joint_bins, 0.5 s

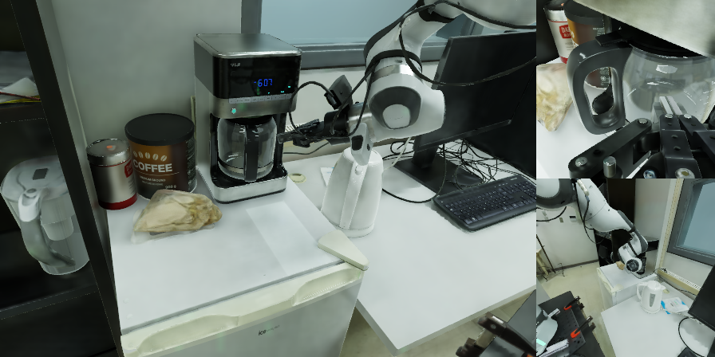R joints -9 29 1 -114 116 137 39, 727 9 296, 76 51 -41, 55 -83 -1, 0. Camera 163 500 657, 66 -53 -54, -59 -80 7

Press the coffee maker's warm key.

141 96 138 101 218 124 84 0
